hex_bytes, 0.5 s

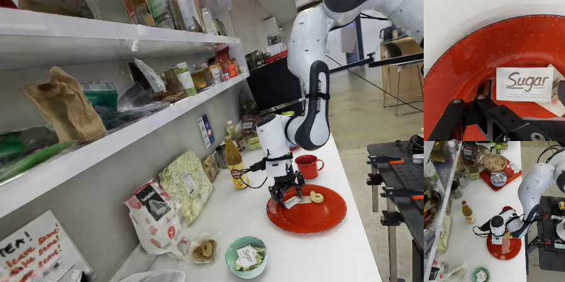R 149 526 669, 4 100 -1, 94 -4 35, 75. Camera 537, -9 29 95, 95 31 0

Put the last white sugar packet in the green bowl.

800800800804807802235
